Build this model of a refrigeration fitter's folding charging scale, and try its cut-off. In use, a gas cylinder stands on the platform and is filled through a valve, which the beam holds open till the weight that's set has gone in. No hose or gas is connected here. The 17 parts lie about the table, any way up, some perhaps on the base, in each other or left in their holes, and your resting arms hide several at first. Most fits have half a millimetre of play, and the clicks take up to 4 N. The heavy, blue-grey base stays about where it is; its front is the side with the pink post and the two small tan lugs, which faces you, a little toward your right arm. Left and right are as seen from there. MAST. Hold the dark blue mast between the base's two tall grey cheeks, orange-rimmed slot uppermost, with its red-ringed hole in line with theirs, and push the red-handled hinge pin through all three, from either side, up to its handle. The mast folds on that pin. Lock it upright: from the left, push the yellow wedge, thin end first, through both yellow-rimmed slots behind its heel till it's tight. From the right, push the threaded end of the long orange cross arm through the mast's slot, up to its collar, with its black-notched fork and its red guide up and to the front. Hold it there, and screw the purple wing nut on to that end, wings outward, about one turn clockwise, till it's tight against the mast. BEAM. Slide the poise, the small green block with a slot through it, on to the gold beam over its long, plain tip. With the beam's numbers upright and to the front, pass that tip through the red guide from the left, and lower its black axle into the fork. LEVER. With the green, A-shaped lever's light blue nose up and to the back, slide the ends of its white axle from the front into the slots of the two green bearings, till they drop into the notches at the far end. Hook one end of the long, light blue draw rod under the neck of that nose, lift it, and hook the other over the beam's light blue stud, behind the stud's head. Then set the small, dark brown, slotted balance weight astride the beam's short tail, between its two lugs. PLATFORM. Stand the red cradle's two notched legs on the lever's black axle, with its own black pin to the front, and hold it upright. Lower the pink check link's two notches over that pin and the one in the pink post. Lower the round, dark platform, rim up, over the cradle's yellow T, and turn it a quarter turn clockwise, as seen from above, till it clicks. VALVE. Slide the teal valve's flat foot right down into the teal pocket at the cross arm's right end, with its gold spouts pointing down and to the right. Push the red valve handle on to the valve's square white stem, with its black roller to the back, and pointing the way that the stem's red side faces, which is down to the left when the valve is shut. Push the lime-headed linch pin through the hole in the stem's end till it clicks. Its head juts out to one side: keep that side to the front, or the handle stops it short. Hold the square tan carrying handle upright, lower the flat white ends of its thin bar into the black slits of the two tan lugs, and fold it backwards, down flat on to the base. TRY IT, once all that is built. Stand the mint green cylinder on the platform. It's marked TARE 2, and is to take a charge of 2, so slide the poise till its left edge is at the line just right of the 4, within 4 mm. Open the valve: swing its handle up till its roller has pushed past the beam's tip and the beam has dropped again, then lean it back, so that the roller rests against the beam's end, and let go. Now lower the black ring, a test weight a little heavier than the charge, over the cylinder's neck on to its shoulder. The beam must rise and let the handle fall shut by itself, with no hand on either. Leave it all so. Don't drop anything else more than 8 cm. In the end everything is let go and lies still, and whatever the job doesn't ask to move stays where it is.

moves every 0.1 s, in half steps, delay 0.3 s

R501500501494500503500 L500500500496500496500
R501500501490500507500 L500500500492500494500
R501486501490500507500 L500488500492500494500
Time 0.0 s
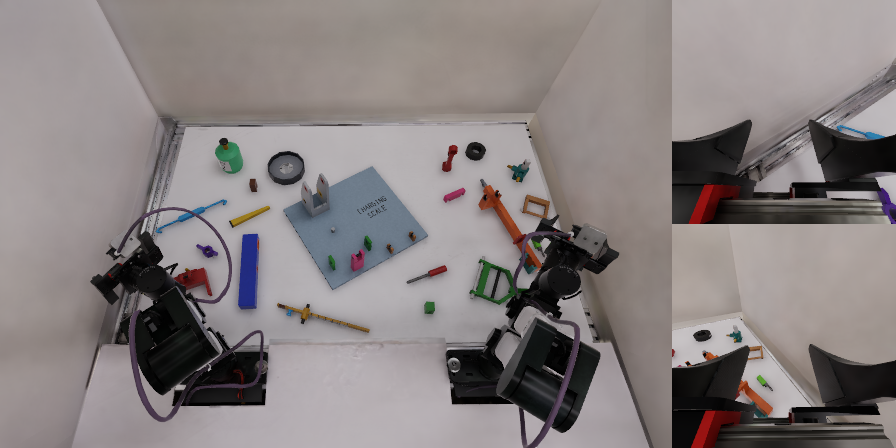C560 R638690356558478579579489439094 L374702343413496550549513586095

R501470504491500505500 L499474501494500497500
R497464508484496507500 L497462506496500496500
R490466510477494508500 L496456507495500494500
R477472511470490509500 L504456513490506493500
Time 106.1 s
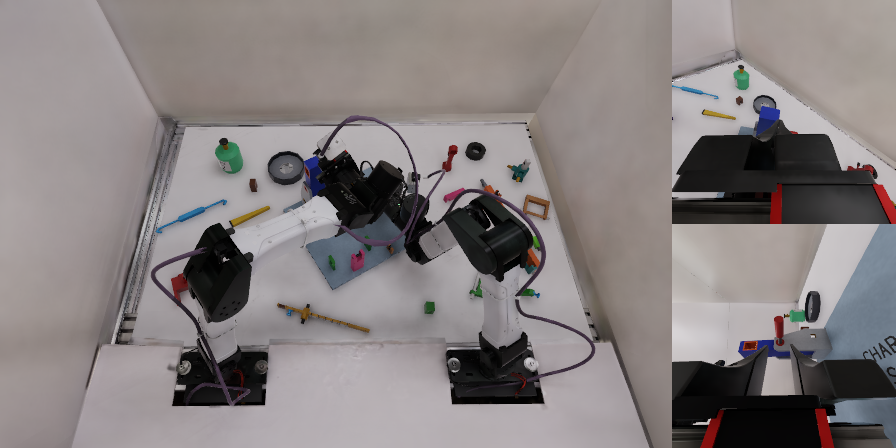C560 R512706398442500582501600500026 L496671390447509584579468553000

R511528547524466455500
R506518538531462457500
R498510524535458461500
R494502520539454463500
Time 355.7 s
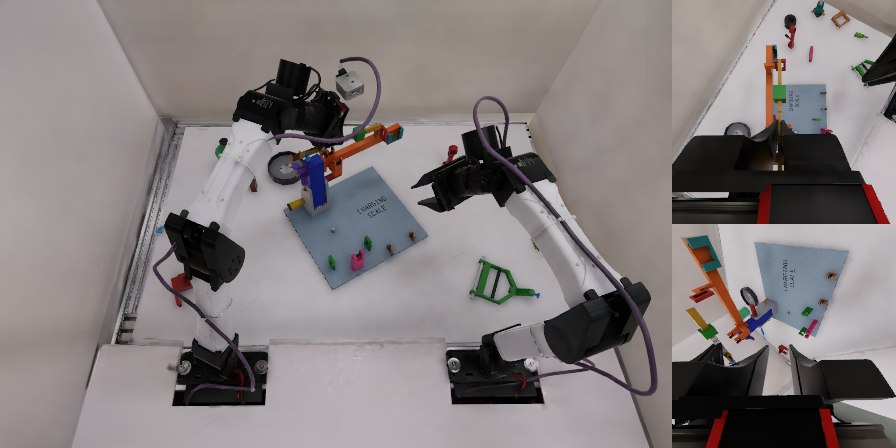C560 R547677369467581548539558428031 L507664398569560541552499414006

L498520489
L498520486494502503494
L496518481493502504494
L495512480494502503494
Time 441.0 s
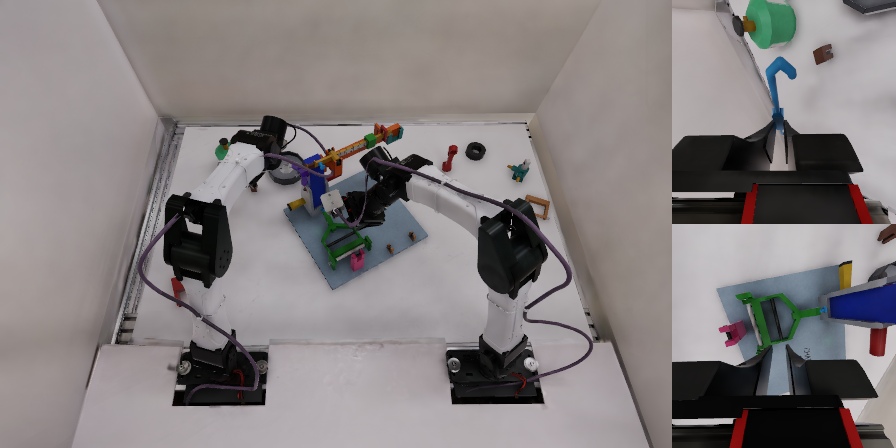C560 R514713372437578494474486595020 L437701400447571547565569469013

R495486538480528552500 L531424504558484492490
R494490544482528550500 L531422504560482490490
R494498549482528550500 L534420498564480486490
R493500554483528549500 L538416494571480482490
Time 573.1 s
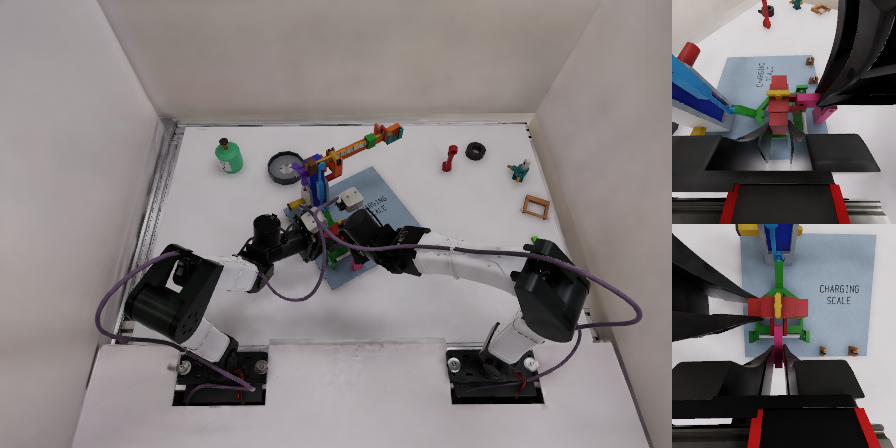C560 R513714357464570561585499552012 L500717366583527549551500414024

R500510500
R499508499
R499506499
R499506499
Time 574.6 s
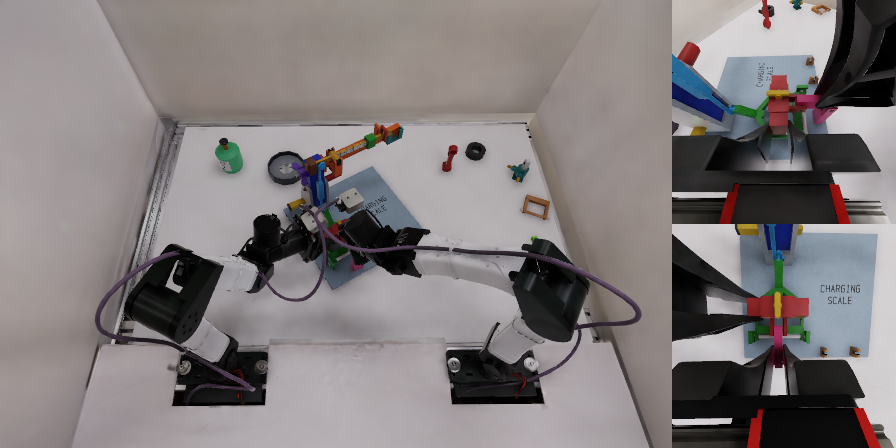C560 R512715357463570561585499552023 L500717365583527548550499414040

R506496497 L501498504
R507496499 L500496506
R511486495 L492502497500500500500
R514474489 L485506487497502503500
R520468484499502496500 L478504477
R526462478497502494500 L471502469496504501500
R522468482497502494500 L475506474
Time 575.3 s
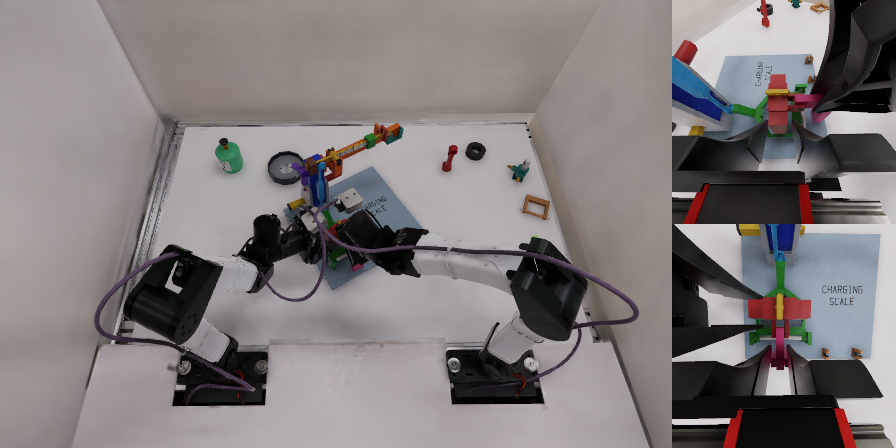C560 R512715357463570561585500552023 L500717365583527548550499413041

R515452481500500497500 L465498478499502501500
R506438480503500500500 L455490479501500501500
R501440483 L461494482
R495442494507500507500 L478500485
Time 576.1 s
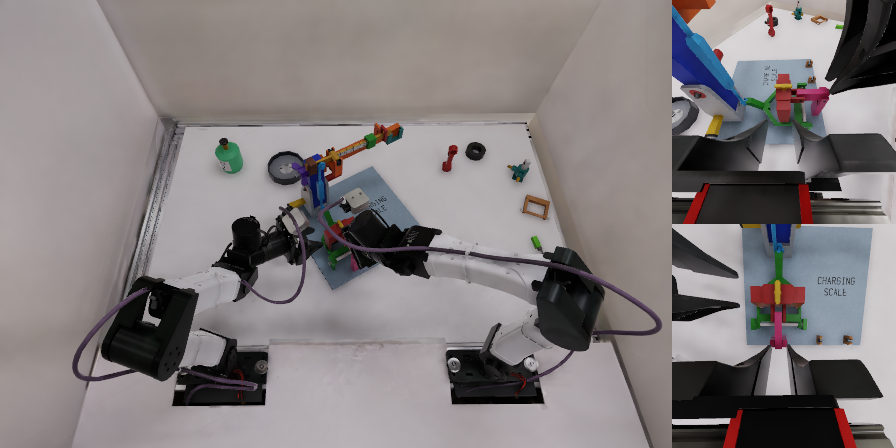C560 R516709352465573559585499553023 L492711362583523550551500414041

R491466508505502506500 L499514493
R494474505505502506500 L500508497
R499488501
hold
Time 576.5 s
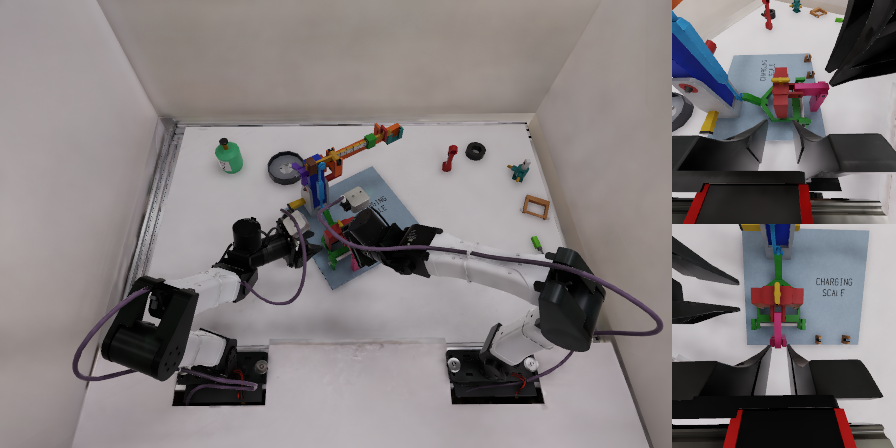C560 R516707353465572560585499552023 L491713361583526549551500414041

hold
R500506500
R500506500
R500506500
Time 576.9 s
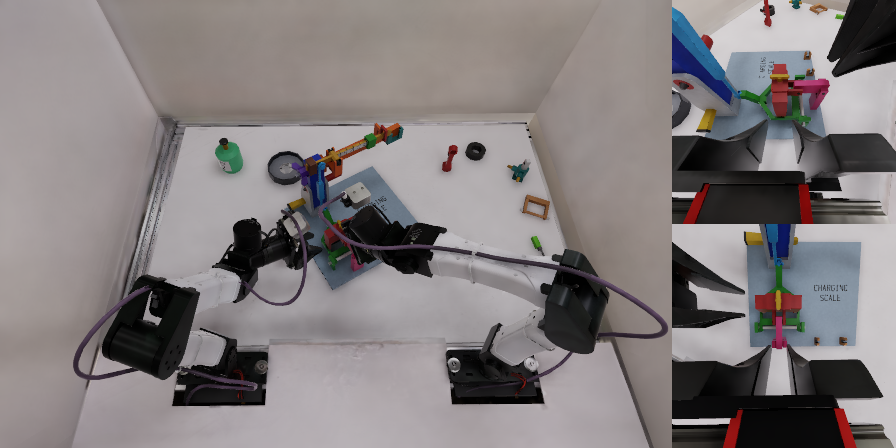C560 R515704353463570562586499552023 L491714361583527549551499414041

R500506500
R500506500
R500506500
R500506500
R500506500
R500506500
R500506500
R500506500
R500504500
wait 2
L484484521496484498488
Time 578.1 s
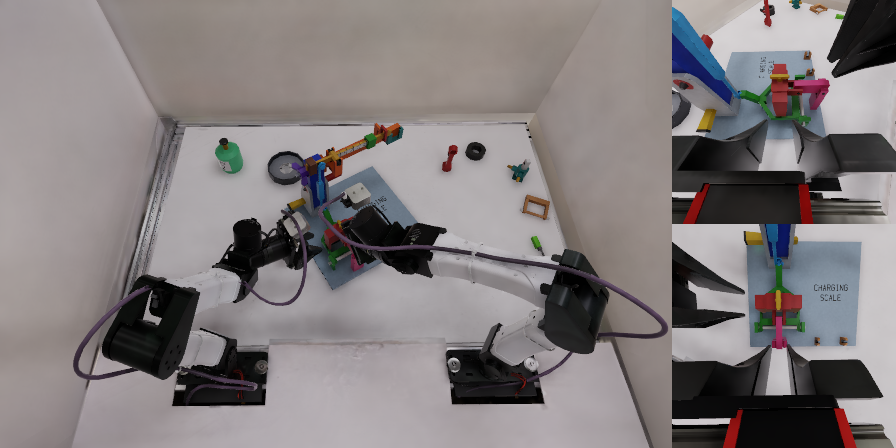C560 R515704353463570562586499552023 L491714361583527549551499414041

L469472540489468497488
L456444564487456495491
L448414582490450493500
L439394593495446489500
L434394590493444487500
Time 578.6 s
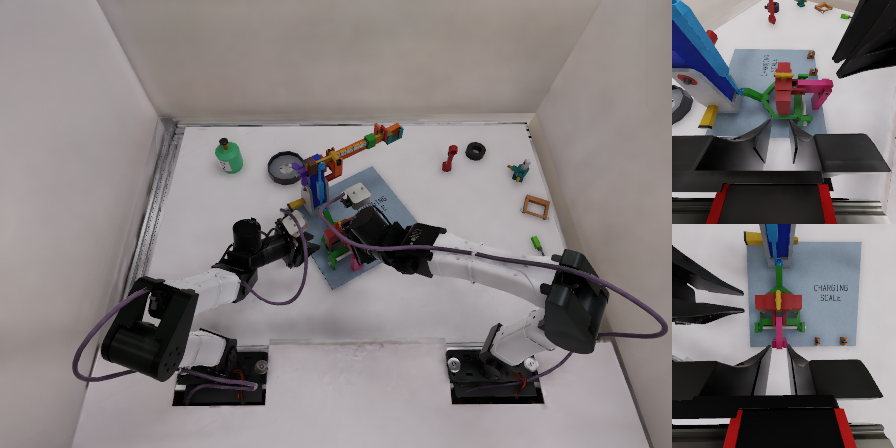C560 R515704353463570562586499552023 L490713362580528553556497417030

L428404584492444486500
L425406581492444486500
L423412578492446486500
L423416576490448487500
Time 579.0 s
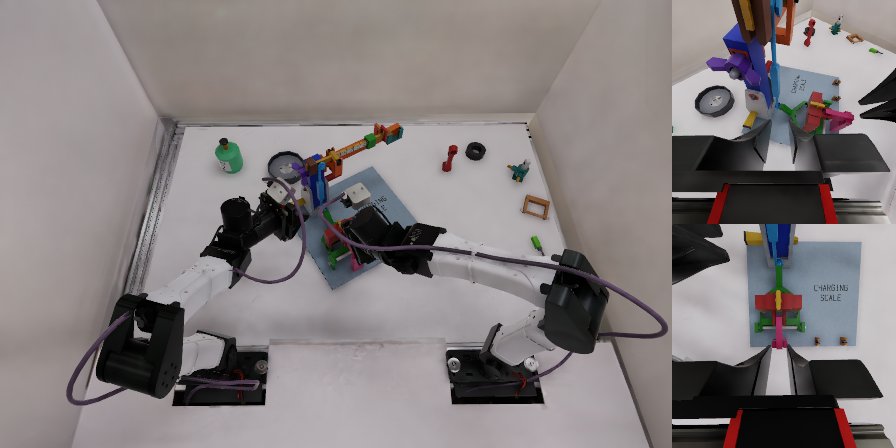C560 R515705353463570562586499552023 L482698376567524571574495433030

L426420578488450490500
L427426583482452492500
L437444584476460501500
L445460582473466509500
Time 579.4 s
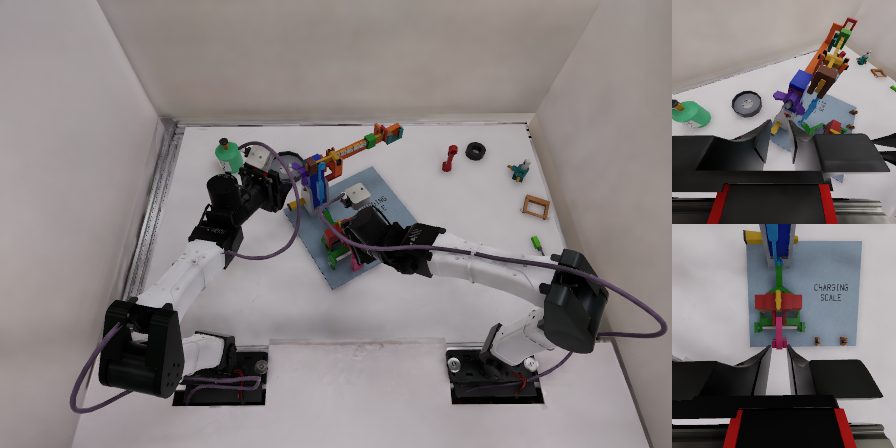C560 R515705353464570562586499552023 L472684388549521585587489452030

L460482557476476509500
L473506553470484515500
L480520555465490519500
L495534565462498524500
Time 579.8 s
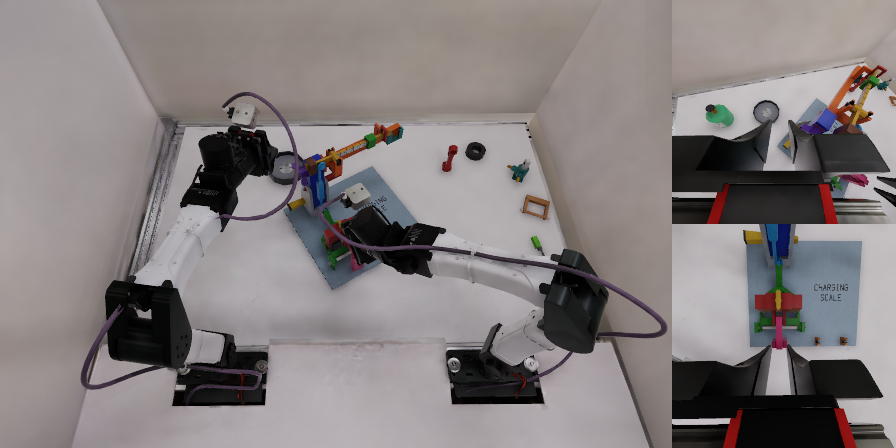C560 R515705353464570562586499552023 L464672403533526590594487469030

L507550562460504527500
L506552530467506523500
L511562517467510523500
L521564511467514523500
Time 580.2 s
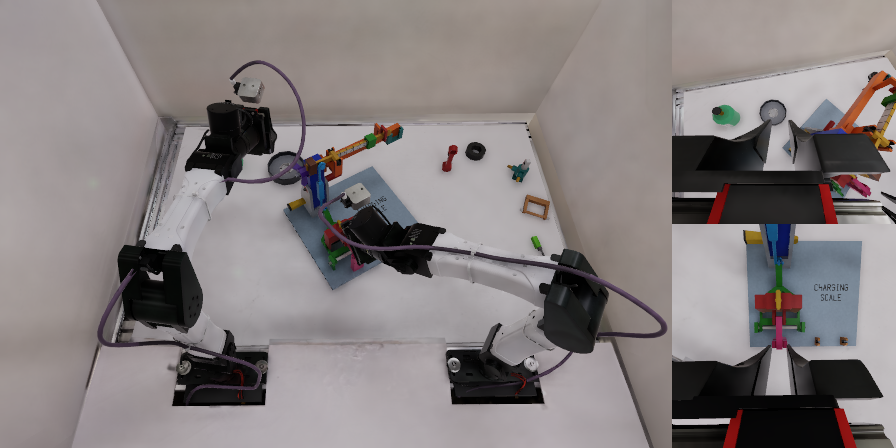C560 R515705353464570562586499552023 L463674414528541587596489474030

L525546515475514520500
L525558515473516520500
L521572505470514523500
L515558505473512520500
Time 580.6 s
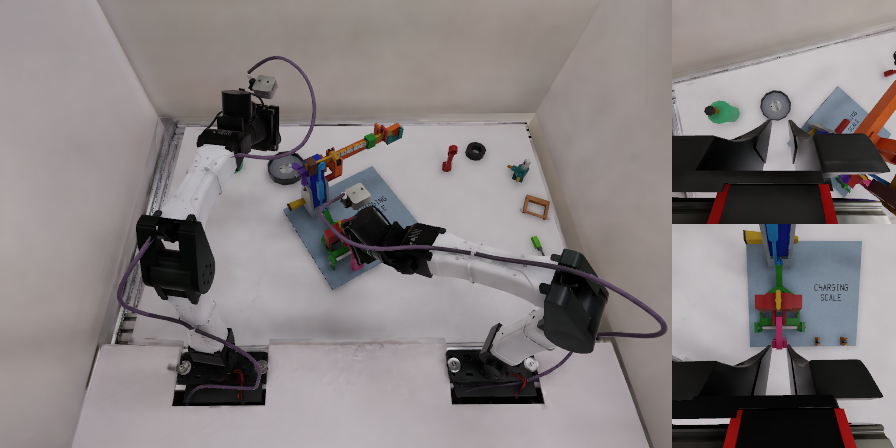C560 R515705353464570562586499552023 L465684420526557578596494472030

L518568499473512520500
L517576492470510520500
L516570491471510519500
L516570488470506518500
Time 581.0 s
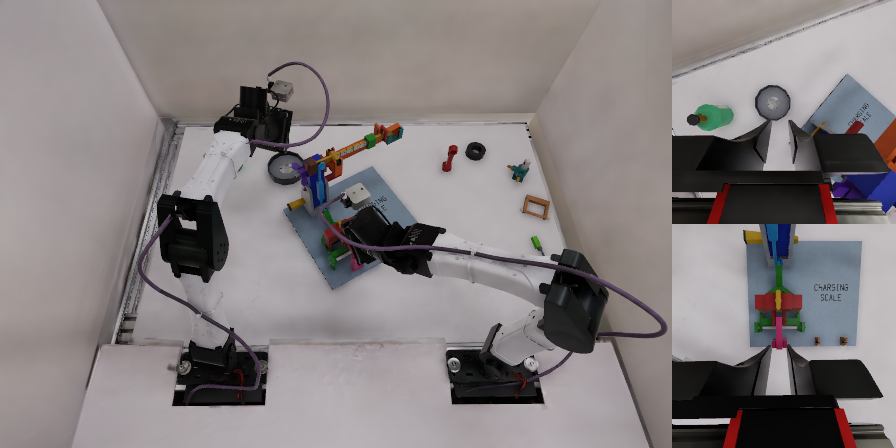C560 R515705353464570562586499552023 L469695424526569567594497467030

L512564483473502515500
L509552480474498513500
L508540482478498512500
L505522485486498508500
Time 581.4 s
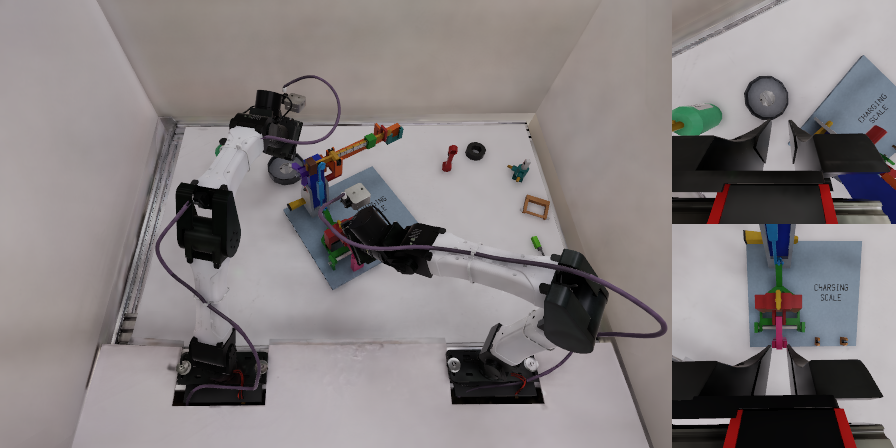C560 R515705353464570562586499552023 L472709424523581554593498464030

L507514490491498505500
L506510495493498504500
L508512500494498503500
L511516500
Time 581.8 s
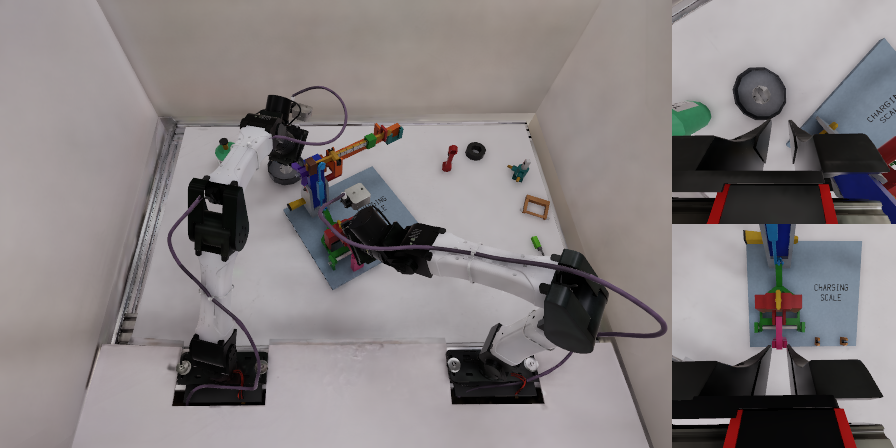C560 R515705353464570562586499552023 L473715423520585548593499464030

L511514500
L511510500
L511508503
L510502505
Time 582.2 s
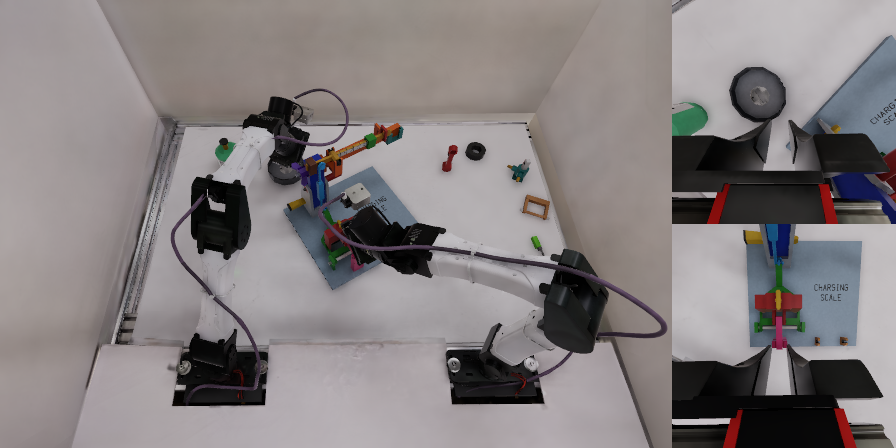C560 R515705353464570562586499552023 L473718423519586547593499464030

L510496505
L508492506
L508488506
L507488504
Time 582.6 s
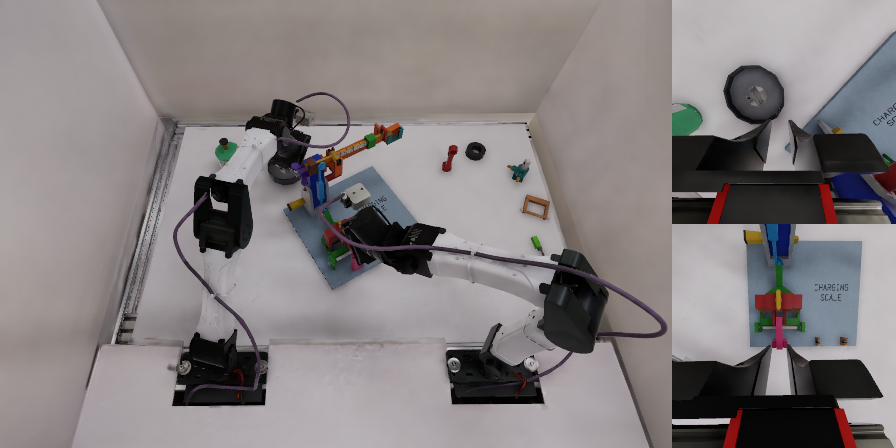C560 R515705353463570561586499552023 L474721423519587545593499464030

L507490504
L507492502
L503496500
hold
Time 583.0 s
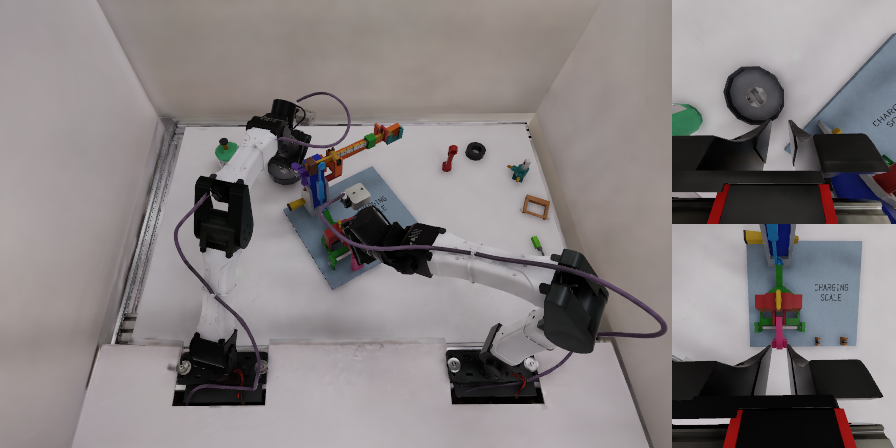C560 R515705353463570561586499552023 L474720423518587546593499464030

L497502497
L497504497
L497502497
L497502497
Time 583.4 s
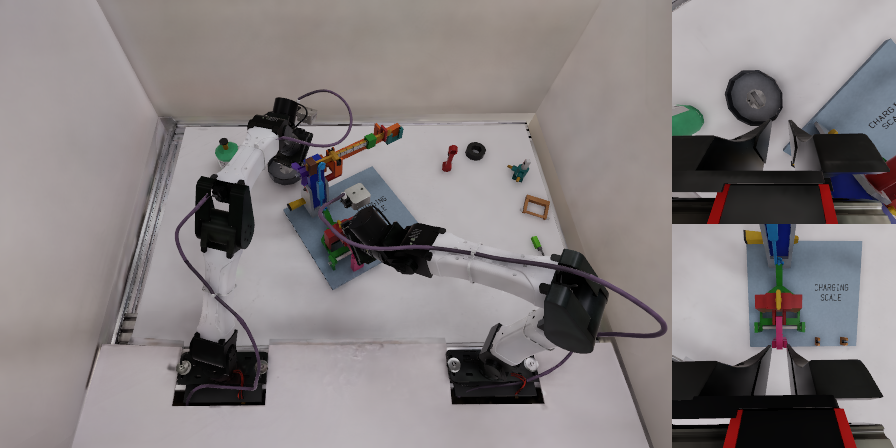C560 R515705353463570561586499552023 L475719424518586547593500464030

hold
hold
hold
hold
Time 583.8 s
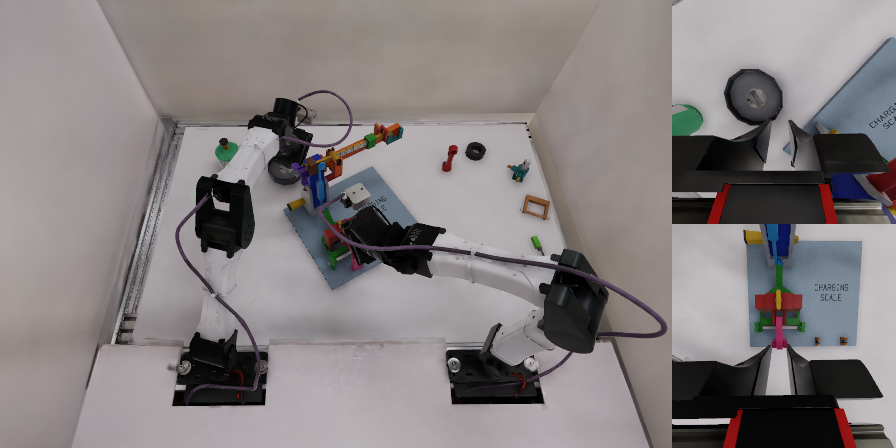C560 R515705353463570561586499552023 L475720424518587546593500465030

L505510511503500500500
L508520523506500500500
L511530526
L513536526504502499500
L515528524
L513520526507502499500
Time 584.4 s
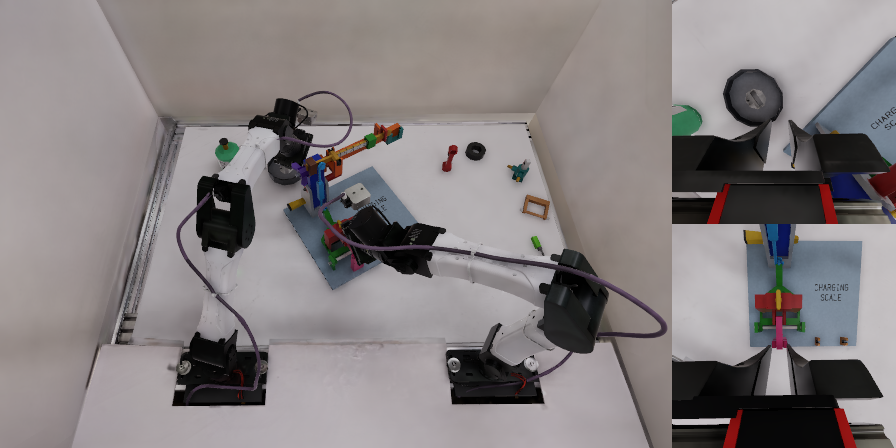C560 R515705353463570561586499552023 L475723424517587545594500465030

L513506523507502499500
L513504523507502499500
L514504520507502499500
L512506516507502499500
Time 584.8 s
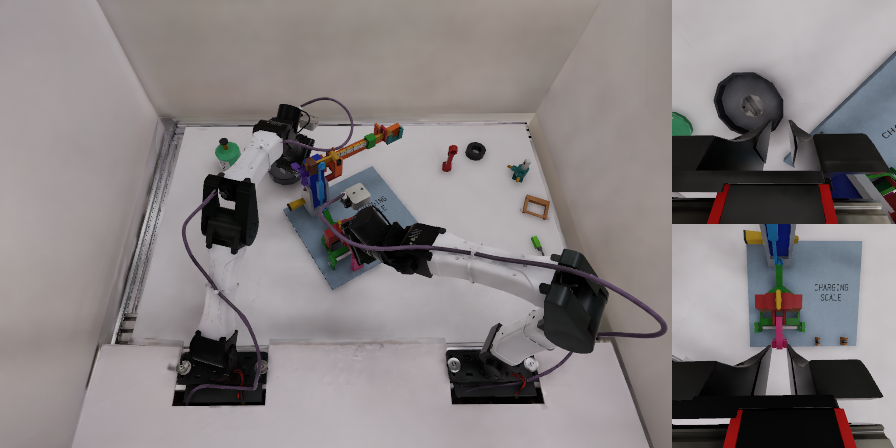C560 R515705353463570561586499552023 L475728426517588544594500465030

L512510513
L512512516
L511514514
L511518514503502500500
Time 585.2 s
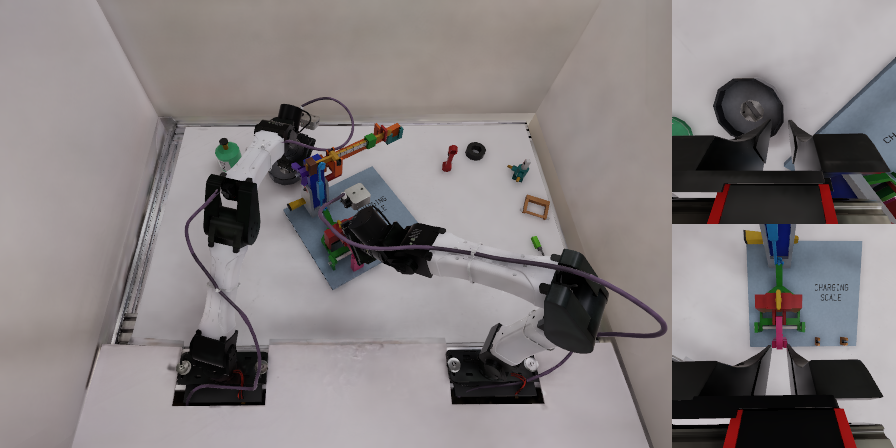C560 R515705353463570561586499552023 L476729427517588545594500465030

L511512512
L511504512
L508498506
L508494506
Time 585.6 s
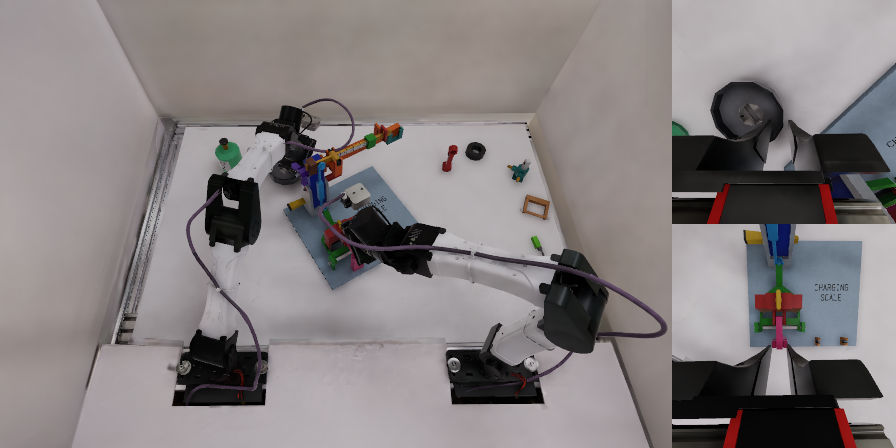C560 R515705353463570561586499552023 L476731428517588545593500464030

L508494506
L508494506
L507494507
L505494506
L503494506
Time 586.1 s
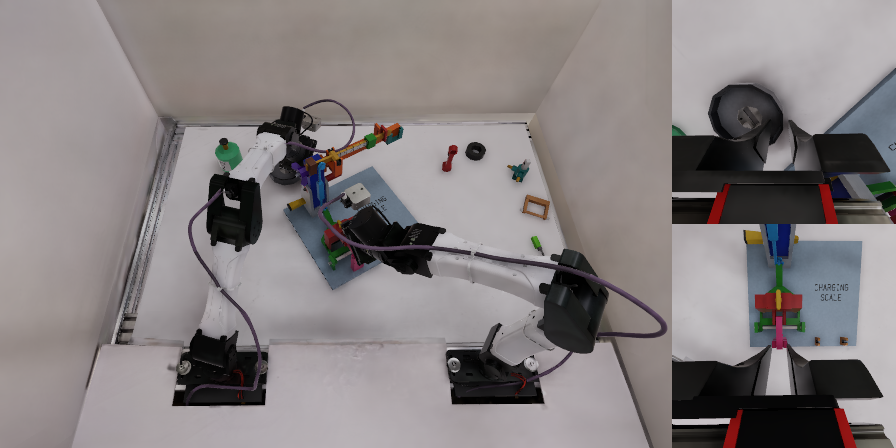C560 R515705353463570561586499552023 L477732429517588545593500464030

L500496506
L500496503
hold
hold
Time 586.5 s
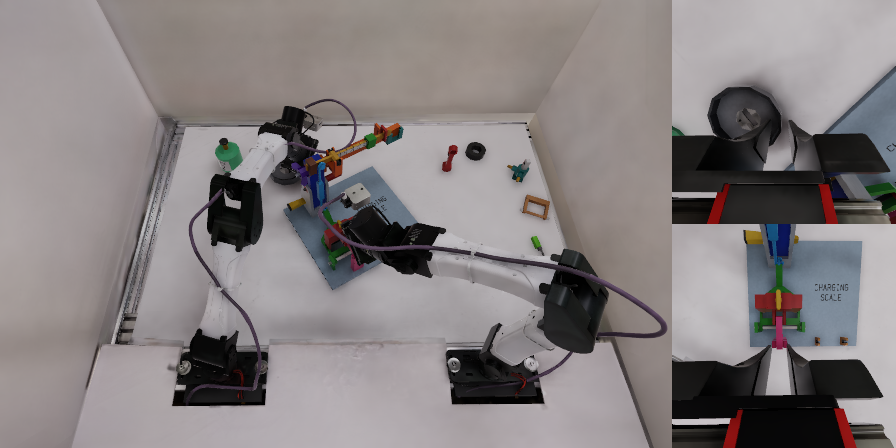C560 R515705353463570561586499552023 L478732429518587546593500464030

L500498500500500500470
L500498500500500500470
L500498500500500500482
hold
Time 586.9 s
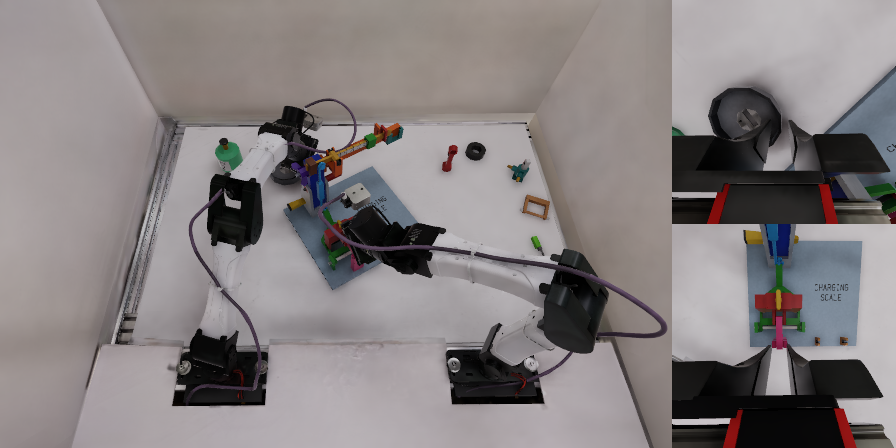C560 R515705353463570561586499552023 L478731429518587546593500464024

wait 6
R504496502490496512500 L496476493
R507490502481494526500 L495454486496502501497
R520480509475494540500 L477438472497504500497
R526460516476496553500 L460426463499508499497
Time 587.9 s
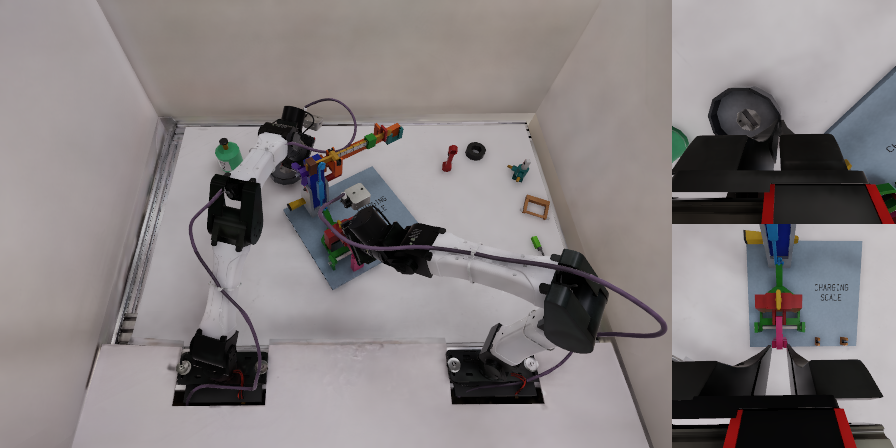C560 R515705353463570561585500552023 L478731430518587546593500464004

R519450520481494559500 L442426447496508498497
R511452523486494558500 L434418439496508498497
R502464520489492552500 L431420444
R504484519489490549500 L434426441
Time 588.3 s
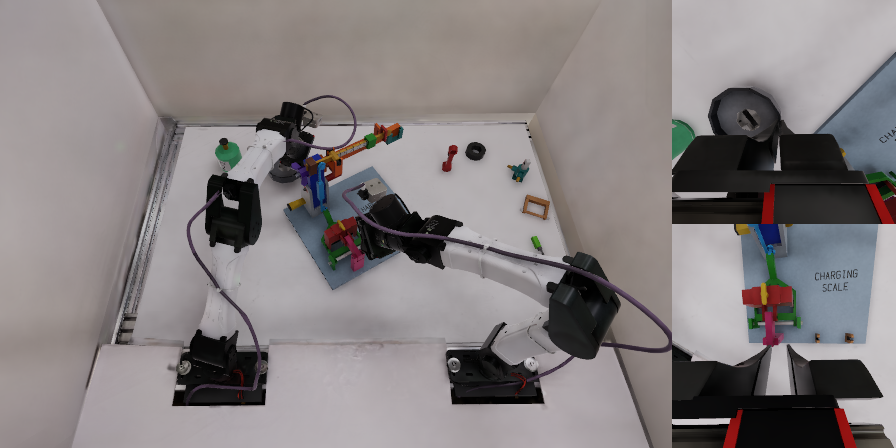C560 R522706356453572552585521548023 L476725426518588544592500462004

R511494520490492551500 L440434436496504498497
R513494523493492548500 L447442435494504500497
R516498523494494547500 L448442431494500500497
R513502523499492545500 L448440425496498498497
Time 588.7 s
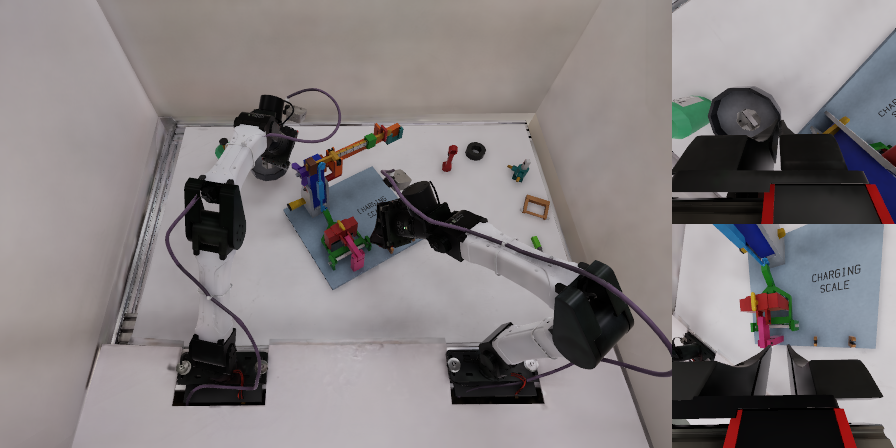C560 R527707360442567547581539544023 L467715421518587545593500463004

R514514517497492541500 L453442424496496498497
R524526513493496531500 L467442416497490500497
R532528511494502525500 L480444412497484500497
R534522509494504520500 L490454411494482500497
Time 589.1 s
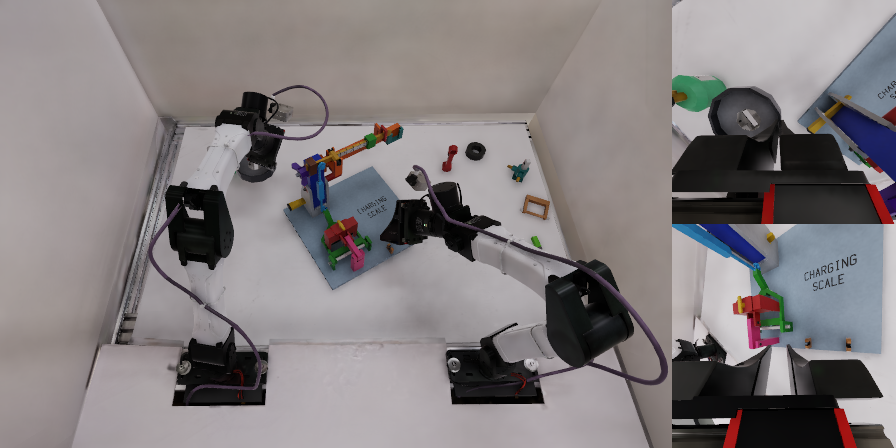C560 R533712363432559544574556538023 L460707413517588545594500465004

R518508508498502516500 L496460408494478500497
R501494504502496511500 L508466404494476500497
R489482502507494510500 L516476403493478501497
R489482502505494509500 L521478403493476501497
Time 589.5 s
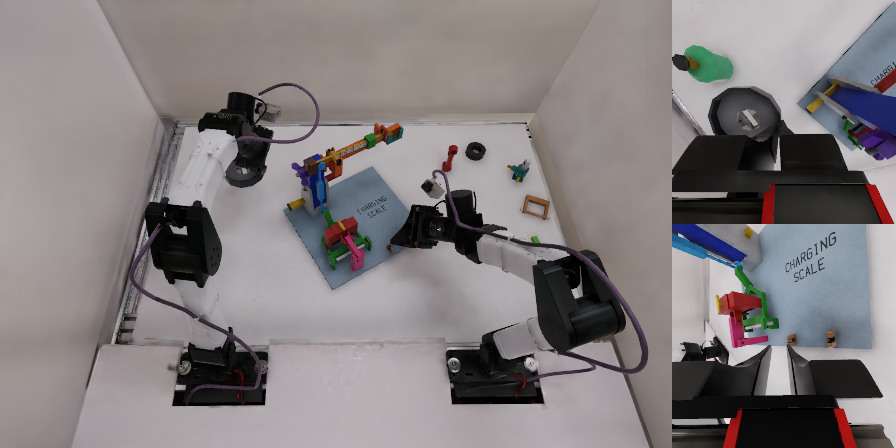C560 R541721364430557543570565529023 L456696403513587548596501472004

R490484501504494507500 L523478404493474501497
R492486500504496507500 L518486409493474501497
R493488501503496506500 L528492410493474501497
R496490501 L535496412494474503497
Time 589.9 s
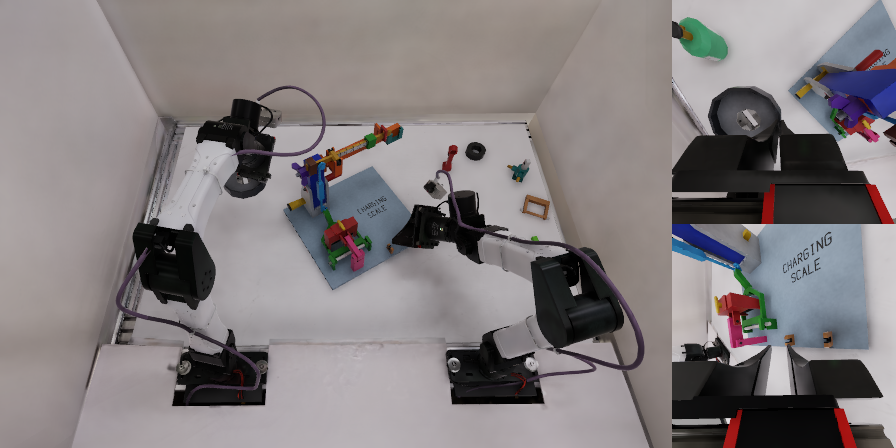C560 R540720365428555543569566530023 L460691392511587549598500478004

R499494501 L535500420494474503497
L540500423494474503497
R501498504 L542498428496472504497
R501498504 L537500435496474504497
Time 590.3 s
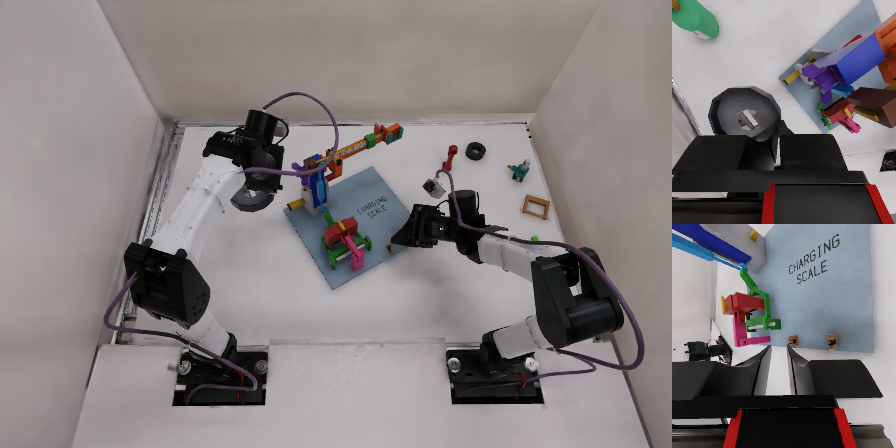C560 R539719365426553542566567532023 L468687380507587549599500486004

R501498504 L544502436496476504497
R501498504 L544502442497476506497
R501498504 L541500447498476504497
L551500458501480504497
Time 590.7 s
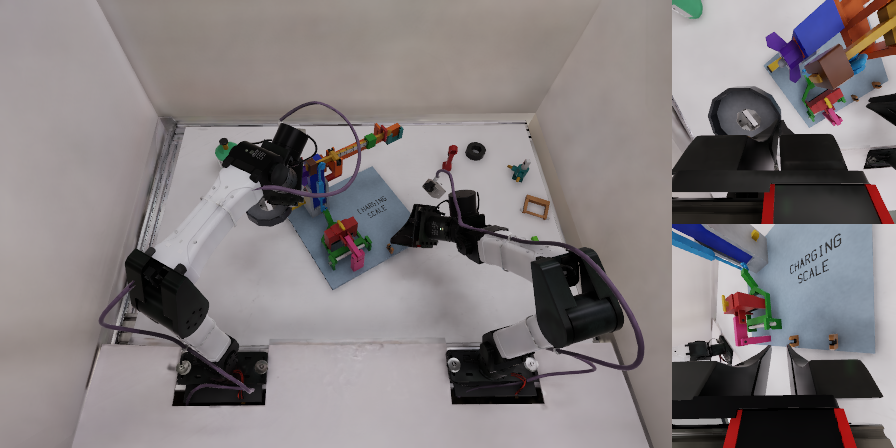C560 R539719364426552542566568532023 L479686370504587549600499494004

L556506469500480506497
L560512476498482507497
L564524492498486507497
L561530503498488507497
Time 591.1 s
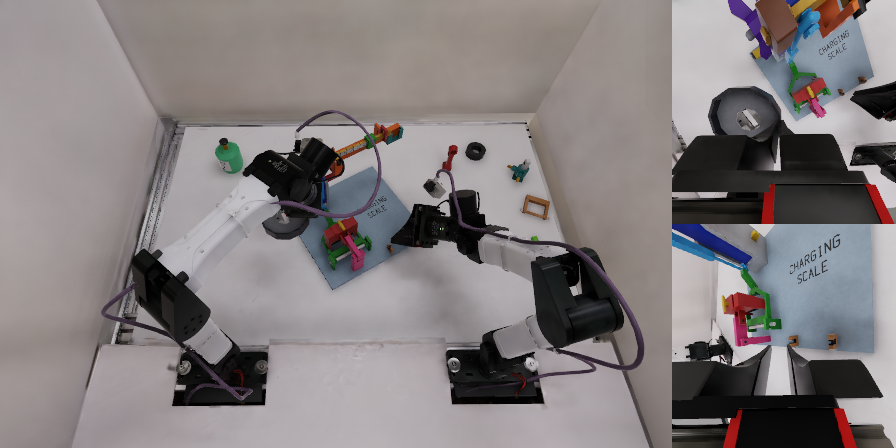C560 R539719365426552542566568532023 L489685363503587550600498498004

L558532514500492508497
L559534527500494508497
L558538533501496507497
L546536531501496507497
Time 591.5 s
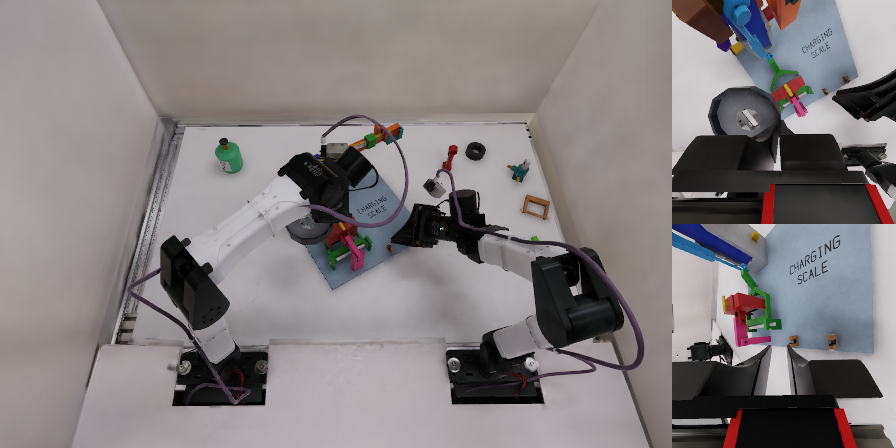C560 R539719365426552542566568533023 L502686362502587550600498500004

L539534529501496507497
L535526528501496504497
L532520528
L516518517
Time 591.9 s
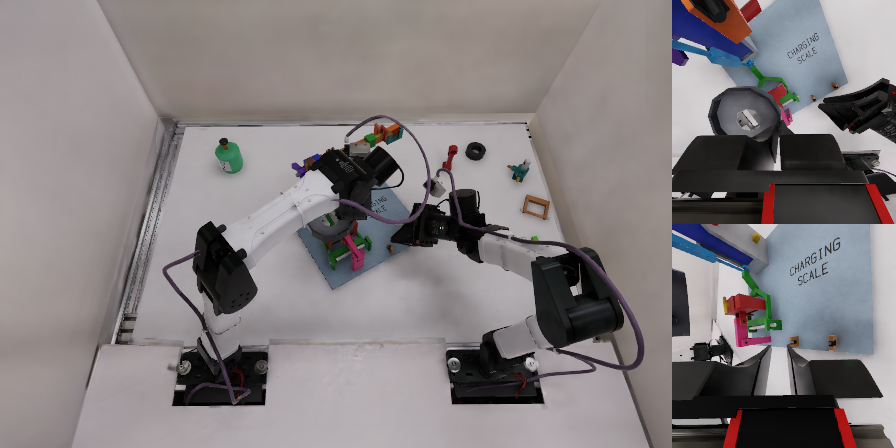C560 R539718365426552542566568533023 L514692367501587549600499500004

L505524511503498506497
L500530506501498507497
L498532507501498507497
L497538506501498507497
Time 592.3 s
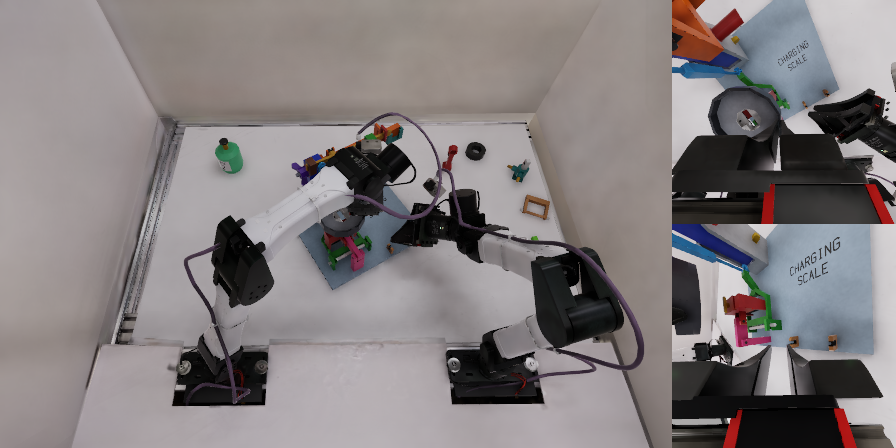C560 R539719365426552542566568533023 L519694370502587550600497500004

L493540504500498508497
L489542500498498510497
L484534498500498508497
L486536497498498510497
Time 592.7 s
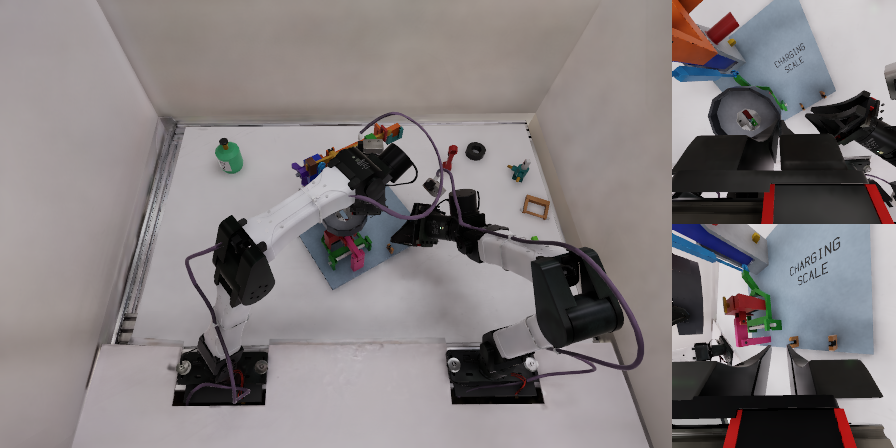C560 R539719365426552542566568533023 L520695371503586551600496500004

L486536497498498510497
L489524500500498508497
L489522500500498508497
L487522498500498508497
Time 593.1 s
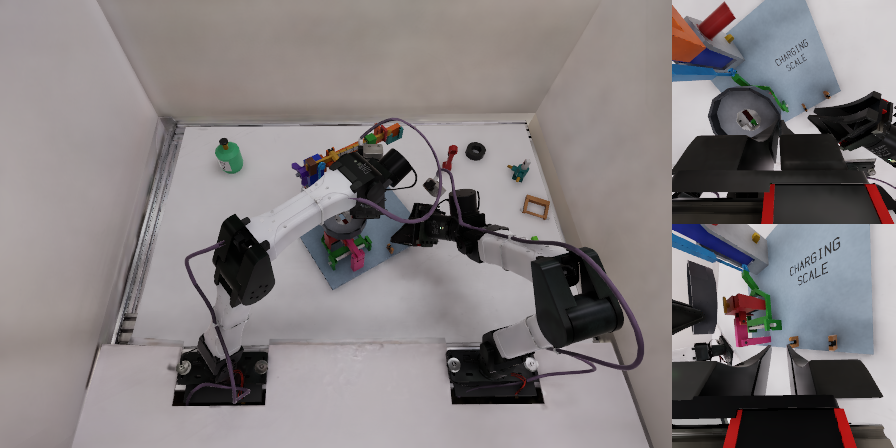C560 R539719365426552542566568533023 L520698371502587550600497500004

L487522498500498508497
L487522498500498508497
L486522497498498510497
L487520498500498508497
L492512500500498506497
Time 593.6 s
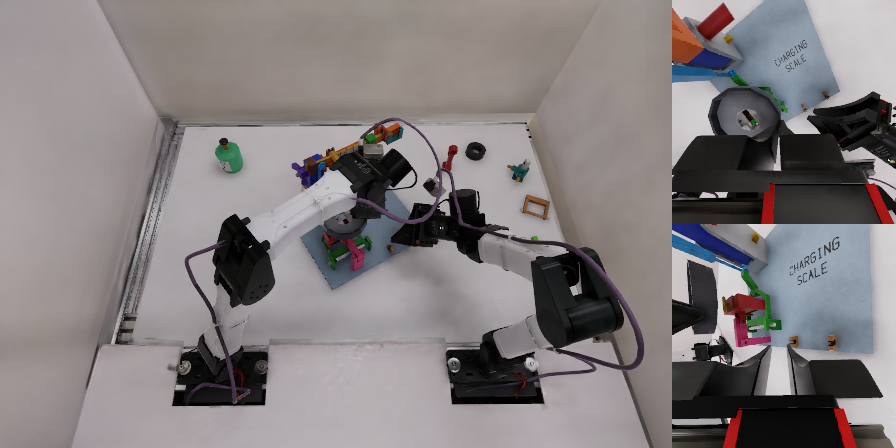C560 R539719365426552542566568532023 L520698371502587550600497500004

L494510500
L497504500
hold
hold
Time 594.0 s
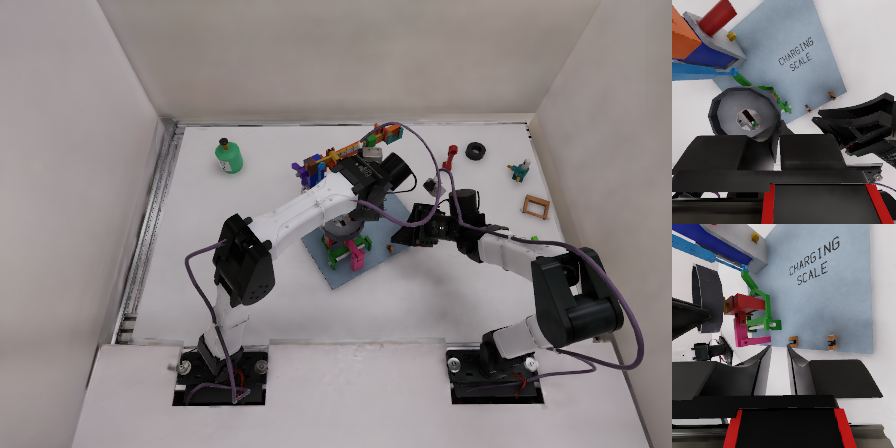C560 R539719365426552542566568532023 L519700371499587550600500501004

hold
L500506500
L500506500
L500506500
L500506500
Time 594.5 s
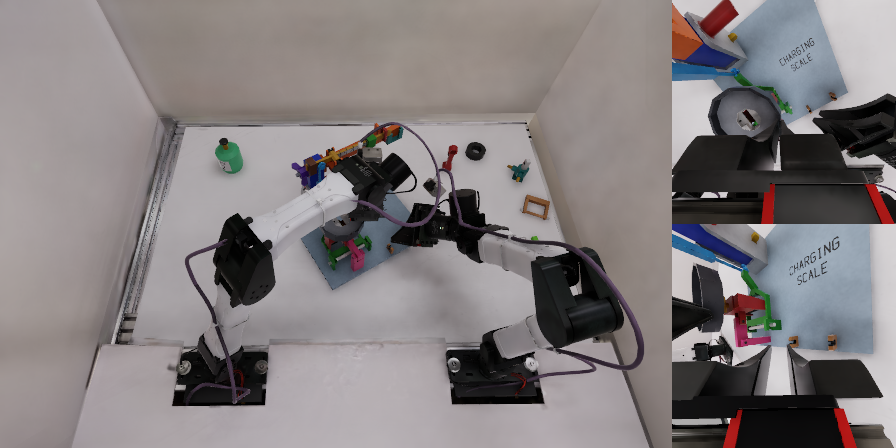C560 R539719365426552542566568532023 L519700371499587550600501501004

L503504500
L504502502
L504500502
L504500502
